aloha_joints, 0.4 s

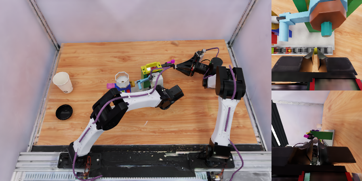R joints -8 137 70 71 -72 91, 474 -195 112, 43 90 2, 4 0 -100, 15. L joints -61 130 98 -42 -51 -70, 330 -55 45, 76 23 -61, 29 -96 -1, 10. Camera -179 3 955, 51 4 -86, 1 -100 -4
[-1.057, 2.274, 1.716, -0.731, -0.887, -1.214, 0.12, -0.136, 2.385, 1.219, 1.234, -1.255, 1.596, 0.18]

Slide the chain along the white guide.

[-1.057, 2.274, 1.716, -0.731, -0.888, -1.214, 0.00, -0.152, 2.316, 1.137, 1.275, -1.265, 1.608, 0.00]
